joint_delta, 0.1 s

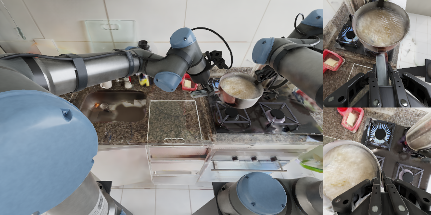R joints -95 -81 -112 -64 95 -20, 460 -455 271, 22 7 -97, 26 -97 -1, 7. L joints -122 -98 -104 -44 69 37, 397 -213 266, 13 -50 -85, -96 -26 1, 33. Camera -112 -4 750, 65 1 -76, 1 -100 -1

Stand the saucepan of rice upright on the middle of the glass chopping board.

R520506482514496520493 L514512475511493513468
